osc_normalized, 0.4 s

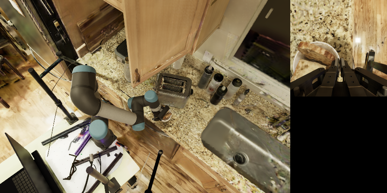R 363 -238 76, 6 -30 -95, -100 -6 -5, 4. Camera -110 -497 1435, 35 30 -89, 65 -76 0

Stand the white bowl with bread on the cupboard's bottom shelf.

[0.001, -0.002, -0.003, 0.005, -0.003, -0.003, 0.59]
